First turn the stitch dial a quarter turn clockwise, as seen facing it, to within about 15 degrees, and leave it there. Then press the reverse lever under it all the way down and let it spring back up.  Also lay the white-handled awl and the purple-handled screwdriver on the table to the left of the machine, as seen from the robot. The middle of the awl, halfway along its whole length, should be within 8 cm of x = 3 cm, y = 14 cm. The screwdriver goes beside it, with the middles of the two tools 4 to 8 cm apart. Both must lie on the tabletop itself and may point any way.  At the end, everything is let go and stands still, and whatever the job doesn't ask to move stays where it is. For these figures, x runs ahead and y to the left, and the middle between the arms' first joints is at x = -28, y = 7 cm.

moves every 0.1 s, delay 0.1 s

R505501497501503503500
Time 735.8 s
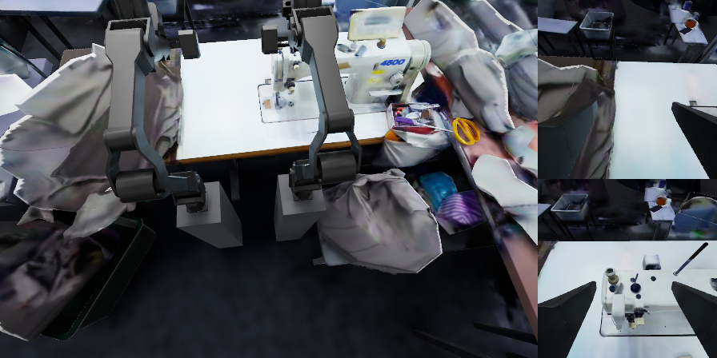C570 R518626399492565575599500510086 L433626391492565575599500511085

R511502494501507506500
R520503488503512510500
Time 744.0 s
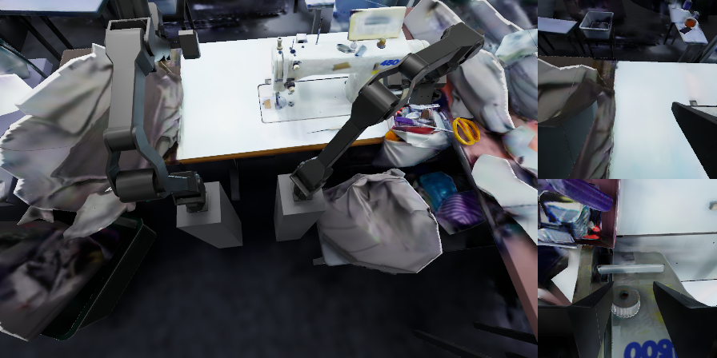C570 R605662389487591539401491488044 L433626391492565575599500511085

R476515506513500484470
R479517510511500487490
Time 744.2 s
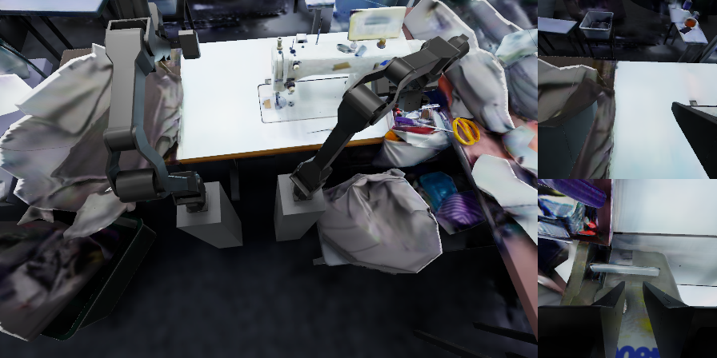C570 R599665389501587549401508488020 L433626391492565575599500511085

R487520513506500493480
R493521514502500497500
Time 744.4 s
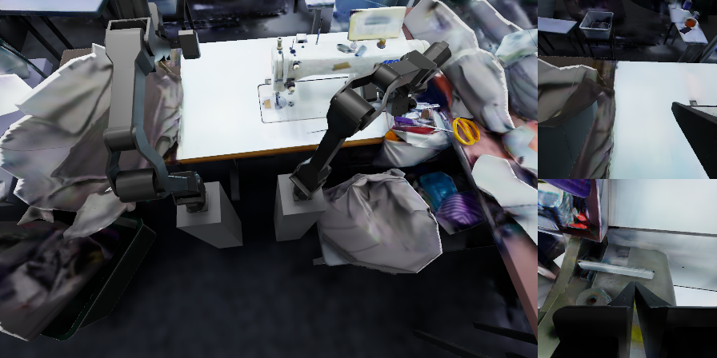C570 R595668391507583555402516488001 L433626391492565575599500511085

R499519509
R500519504
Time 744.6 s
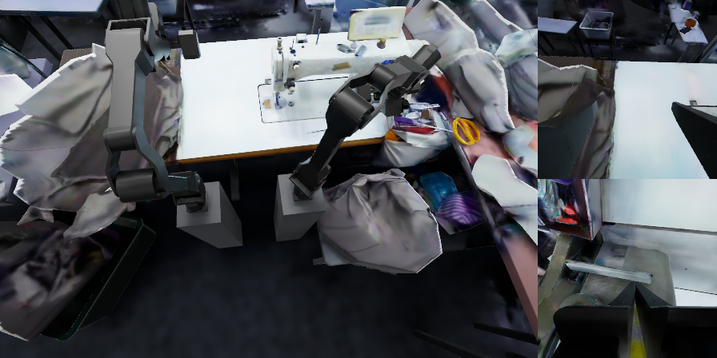C570 R594672394509583555402518489000 L433626391492565575599500511085

R500516502
R499517502
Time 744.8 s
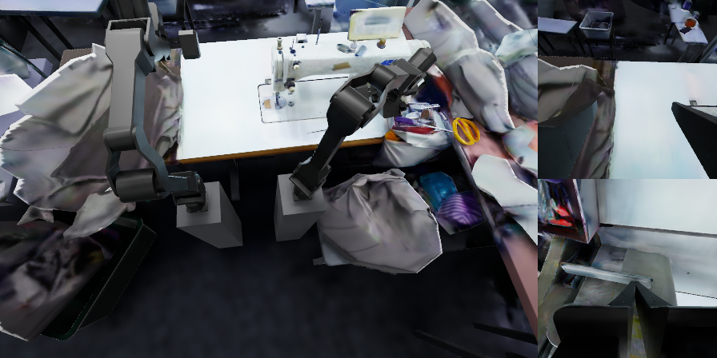C570 R594675394509582556402518489000 L433626391492565575599500511085

R500514503
R500513503
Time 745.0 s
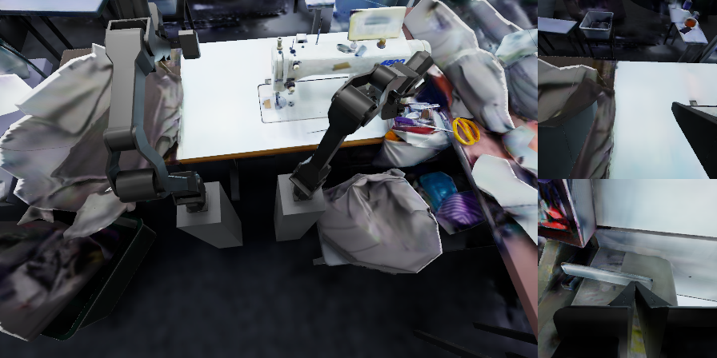C570 R594678395509582556402518489000 L433626391492565575599500511085

R499509501
R500504499
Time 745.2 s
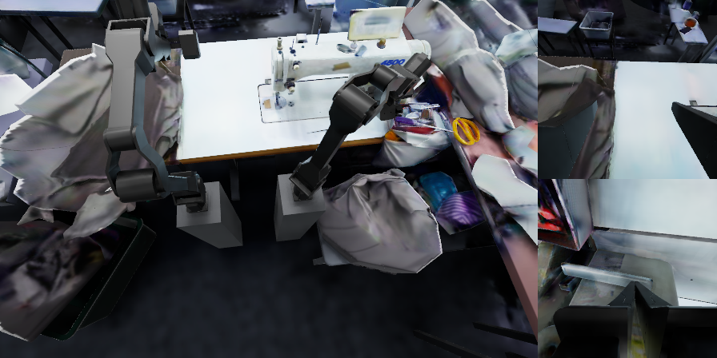C570 R594680395509582556402518489000 L433626391492565575599500511085

R500503499
R500504499
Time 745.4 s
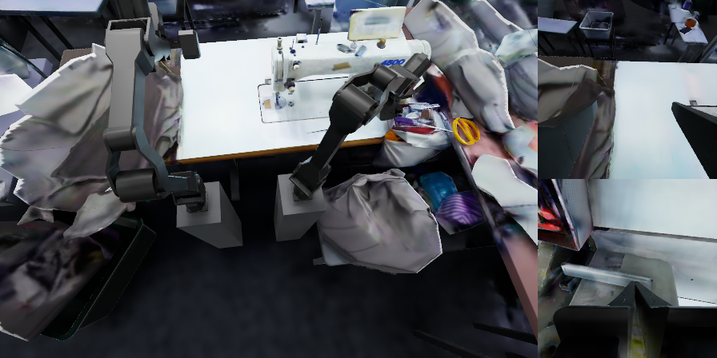C570 R594680395509582556402518489000 L433626391492565575599500511085

R500504500
R500504499
R500504499
R500503499
R500504499
R500503499
R500503499
R500503499
R500504499
R500495498
R500485496
R501477493498499500500
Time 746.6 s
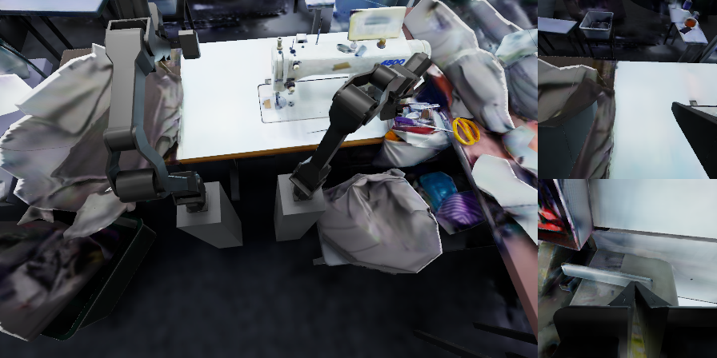C570 R594678395509583556402518489000 L433626391492565575599500511085

R501475493498498499500
R505482489495495495514
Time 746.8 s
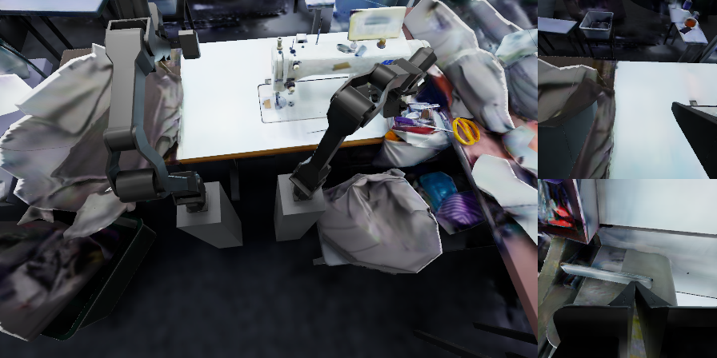C570 R594673394508583555402518488000 L433626391492565575599500511085

R507490487492492492507
R511492482487486488508
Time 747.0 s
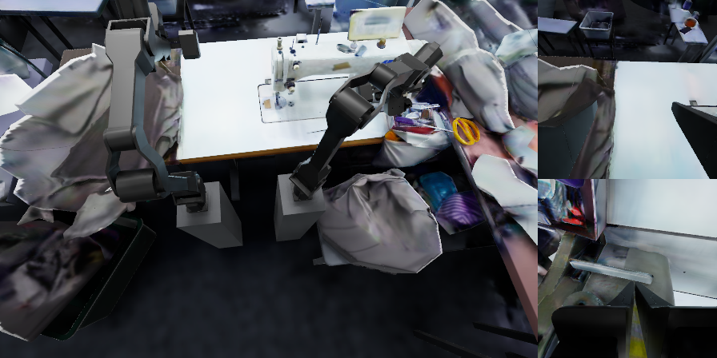C570 R595671392509584553403519485001 L433626391492565575599500511085

R514493477484483487500
R516495476482479487512
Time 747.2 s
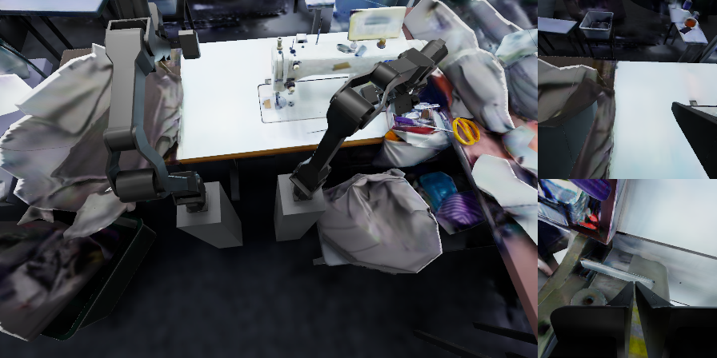C570 R597669389510587548406525475002 L433626391492565575599500511085

R517496476481478488500
R518499480481476490510
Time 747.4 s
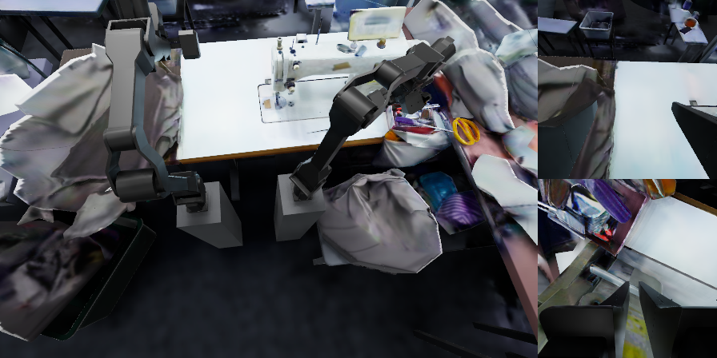C570 R601668383513592536416530454012 L433626391492565575599500511085

R520501482481476491506
R521503485482475493510
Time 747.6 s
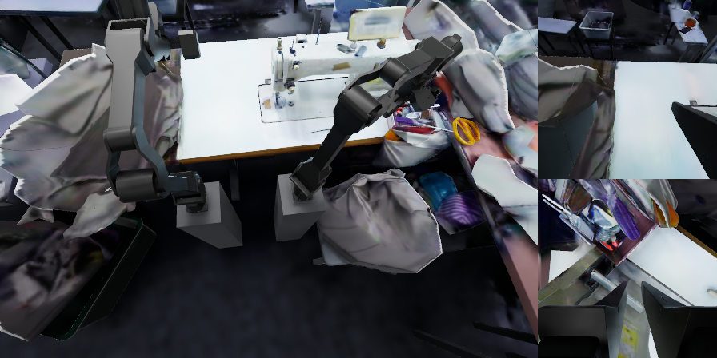C570 R604667380514595529424529441016 L433626391492565575599500511085

R521504486481474494506
R522506488482475496510
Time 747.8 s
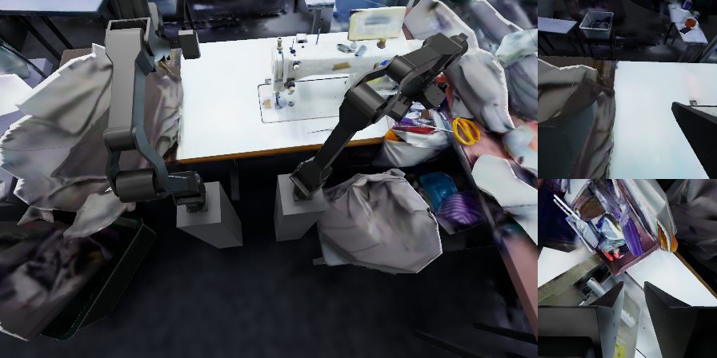C570 R609668376514597517441522422025 L433626391492565575599500511085

R522508490482476498505
R518507493486479499507
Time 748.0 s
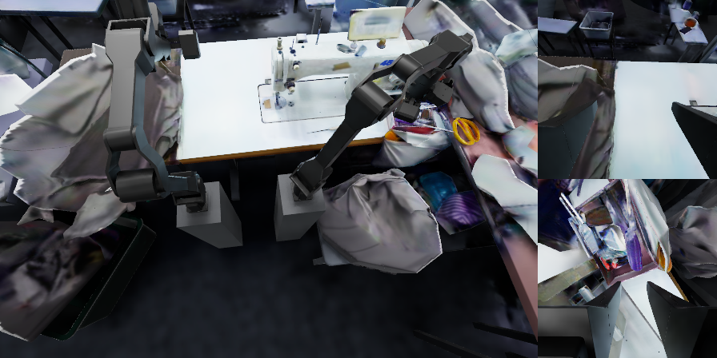C570 R613669374514599508457513411031 L433626391492565575599500511085

R515506495489483500500
R510504497493490500500
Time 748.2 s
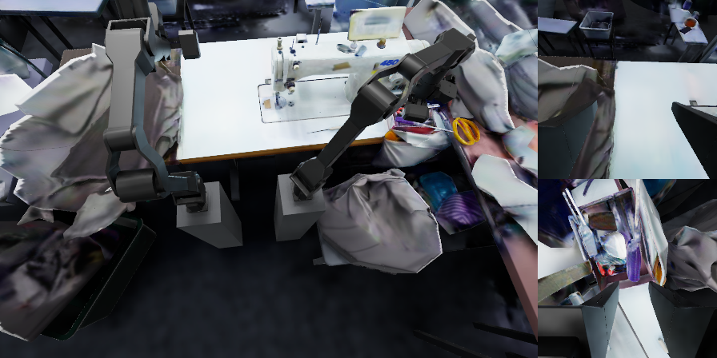C570 R617671373514599501470505405034 L433626391492565575599500511085

R506503498496494500500
R503501499498497500500
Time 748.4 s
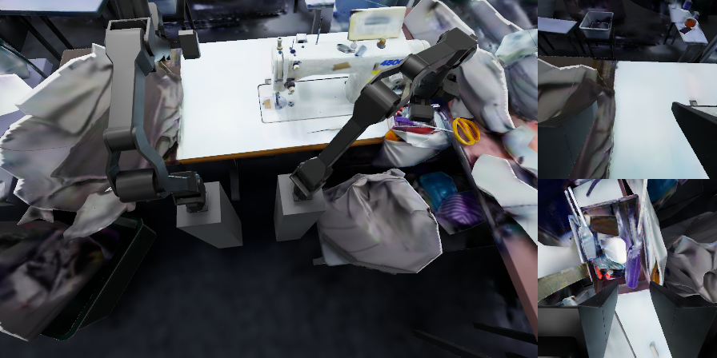C570 R619672372514599498476501403036 L433626391492565575599500511085

hold
hold
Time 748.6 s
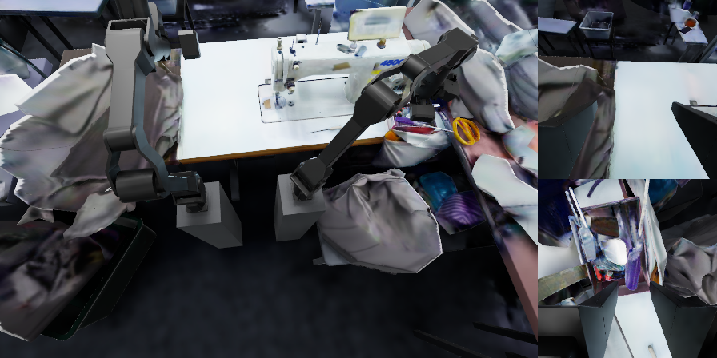C570 R619672372514599497478500402036 L433626391492565575599500511085

hold
hold
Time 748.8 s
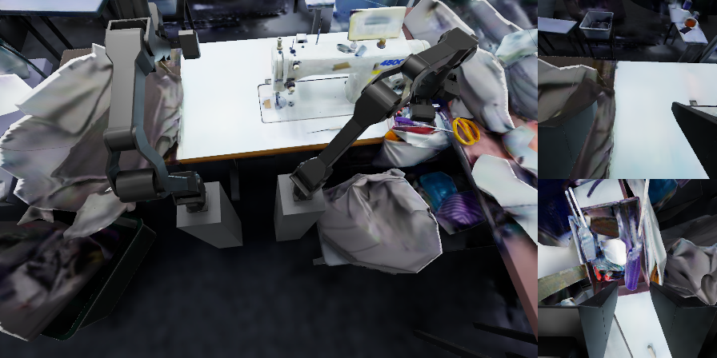C570 R619672372514599497478500402036 L433626391492565575599500511085

R502507499501503500500
R504515499501506500500
R504524498500507500500
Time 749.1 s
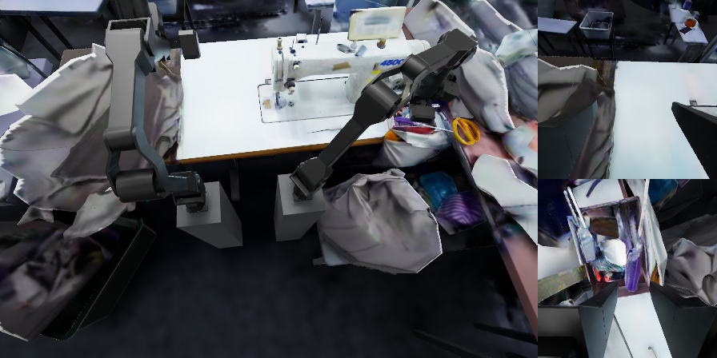C570 R619673372514599497476500403036 L433626391492565575599500511085

R504526498500506500500
R503522499
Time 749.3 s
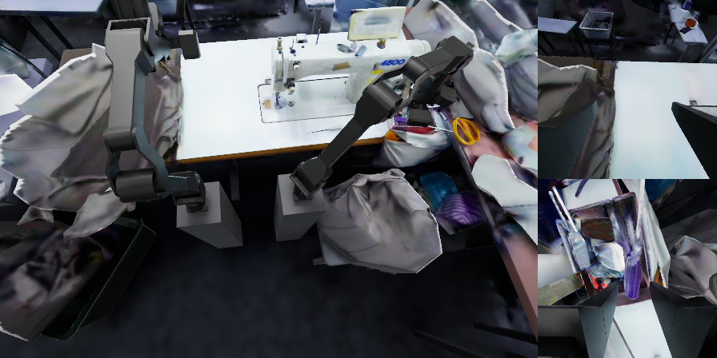C570 R620678372514599497471501404036 L433626391492565575599500511085

R503518499
R502513500
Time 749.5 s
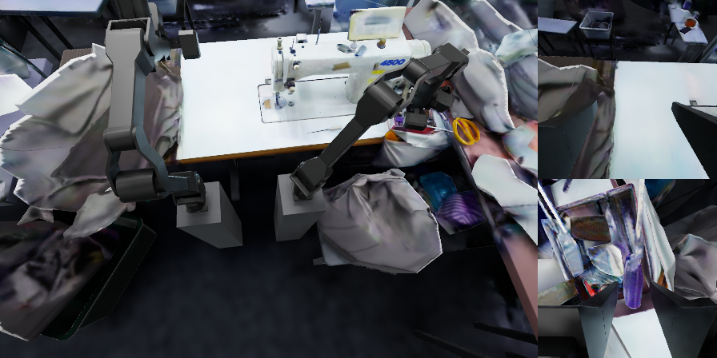C570 R621682371514599496470501405036 L433626391492565575599500511085

R501510500
R500506500
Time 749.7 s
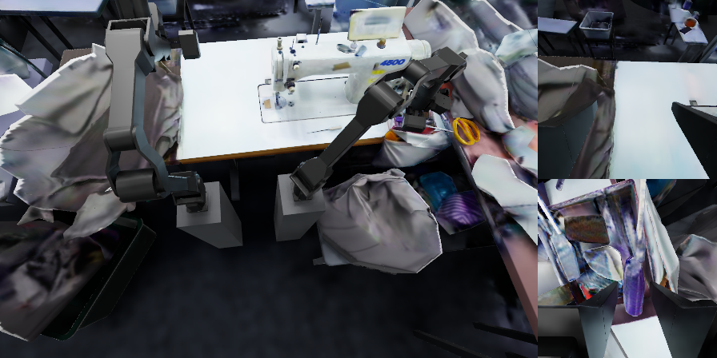C570 R621685371514599496469501405036 L433626391492565575599500511085

R500502500
R500500500500500500473
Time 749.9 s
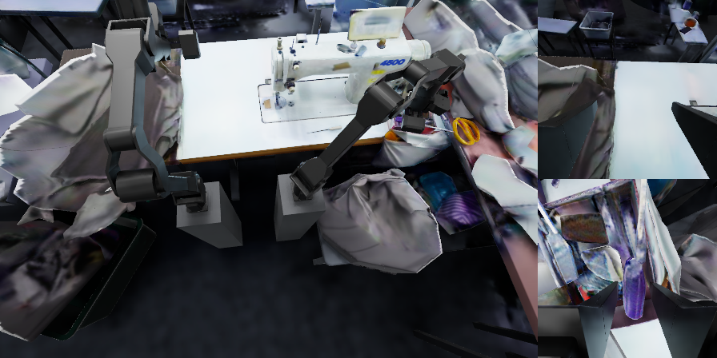C570 R621686371514599496469501405036 L433626391492565575599500511085

R500499500500500500473
R499501500500500500486
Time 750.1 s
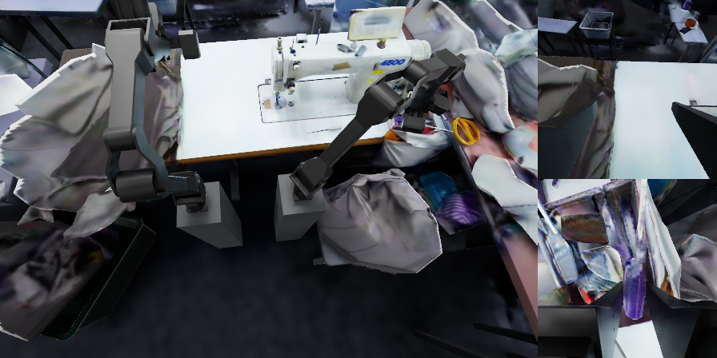C570 R621686371514599496469501405021 L433626391492565575599500511085

R500501500500500500491
R500501500500500500491
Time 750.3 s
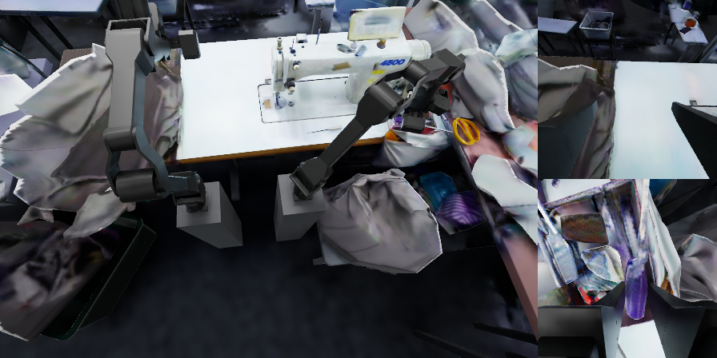C570 R621686371514599496469501405019 L433626391492565575599500511085

R499501500500500501491
R500493499
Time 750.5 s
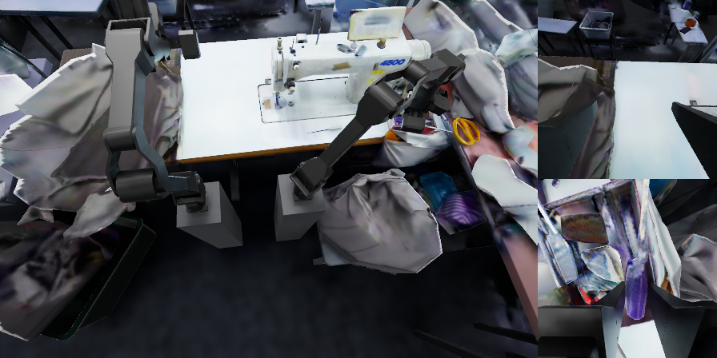C570 R621686371514599496469501405019 L433626391492565575599500511085

R500485499
R500480500
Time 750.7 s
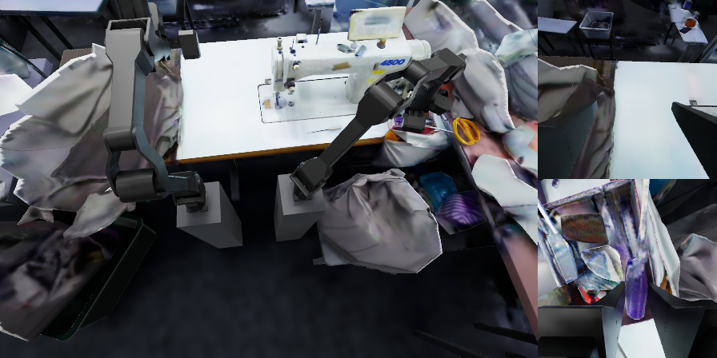C570 R621684371513599496469500405019 L433626391492565575599500511085

R500480501
R500488501
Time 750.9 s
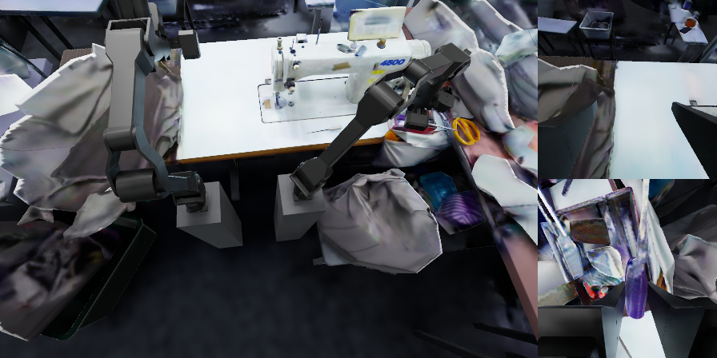C570 R621680371513599496469500405019 L433626391492565575599500511085

R500494500
hold
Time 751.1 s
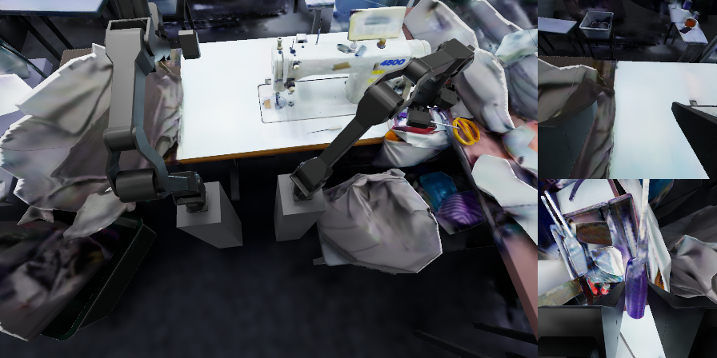C570 R621678371513599496469500405019 L433626391492565575599500511085

hold
R491500497504496499490
R482501492507493499490
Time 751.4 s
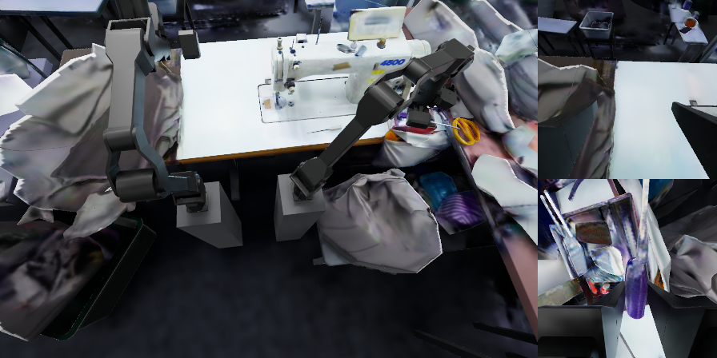C570 R621678371513599497470501405019 L433626391492565575599500511085

R466502488513488499490
R454503485517484498490
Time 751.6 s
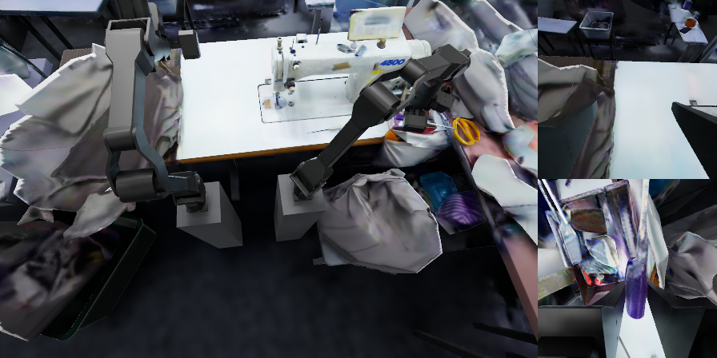C570 R616679369513599504475507403019 L433626391492565575599500511085

R443503489519483496490 L492498497500497500500
R438503493519483495490 L485496494500495500500
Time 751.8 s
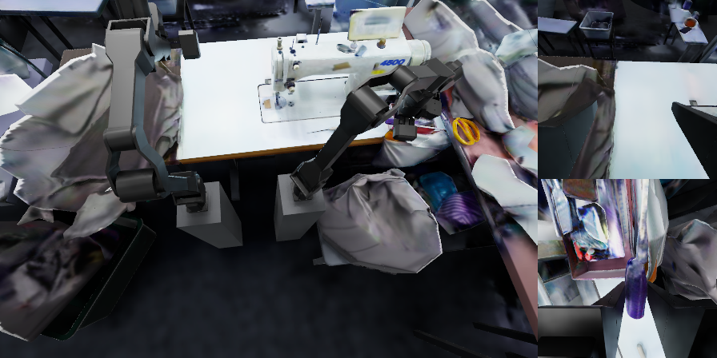C570 R606679365513597518486520403019 L433626391491565575599500512085

R436503504516485496490 L477492490500492500500
R435503514513487497490 L472490488500490500500
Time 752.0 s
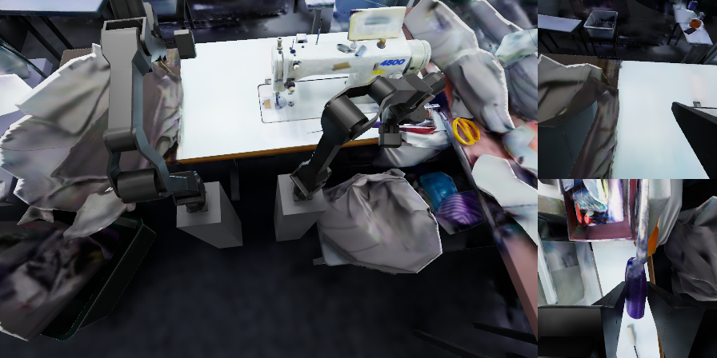C570 R593680365514594532497532405019 L429625389488566575599500516085

R435505518509491499490 L469490487500489500500
R436506518507493501490 L470490487500489500500
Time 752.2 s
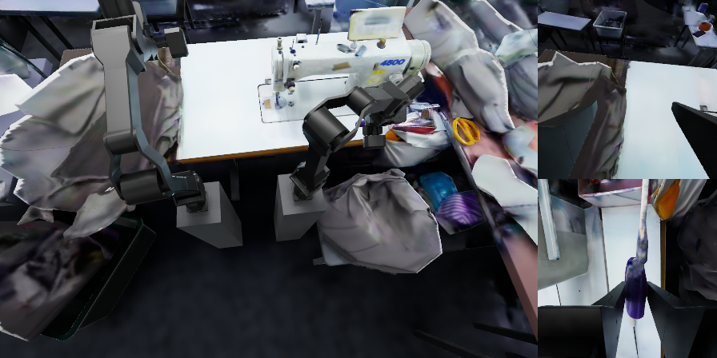C570 R580680367512591540506540408019 L423623387483566573597500522085

R435508512504496502490 L470489487501489500500
R434509507502497501490 L469489487501489500500
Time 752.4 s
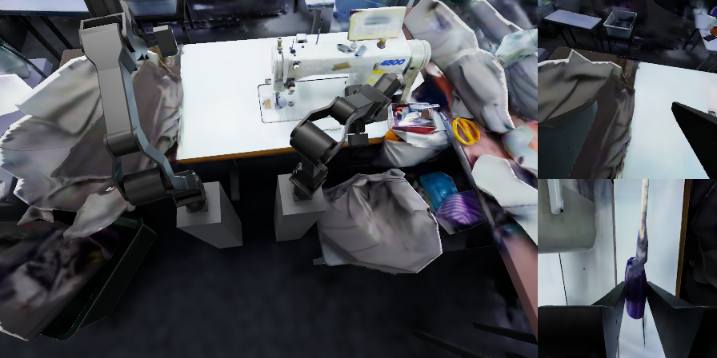C570 R567681370509589545510544411019 L417622384477566572595500530085

R435510501 L470491488500490500500
R435511497501499501490 L473491489500490500500
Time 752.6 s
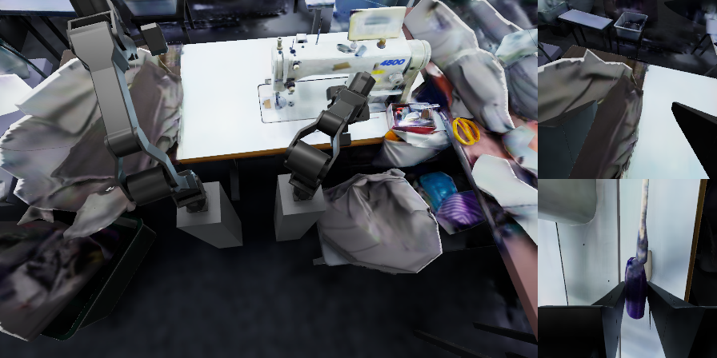C570 R557683371509589545511544411019 L412620382473565571593500536085

R435510494500497501490 L481494492500493500500
R434507494500494501490 L488496495500495500500
